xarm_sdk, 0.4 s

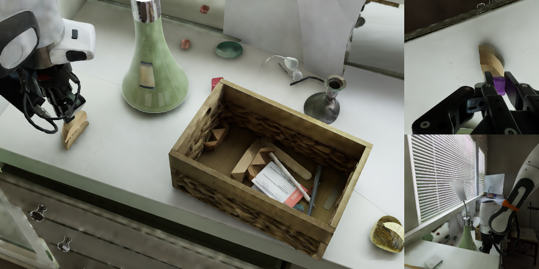R 388 58 77, 0 0 -100, 2 100 0, 21. Camera 78 -532 879, 45 36 -82, 63 -77 0
arm.set_servo_cartesian([388.5, 57.8, 77.1, 179.9, 0.1, 178.9])
arm.set_gripper_position(200)

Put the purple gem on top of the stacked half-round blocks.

arm.set_servo_cartesian([391.5, 57.5, 65.4, 180.0, -0.1, 179.1])
arm.set_gripper_position(0)
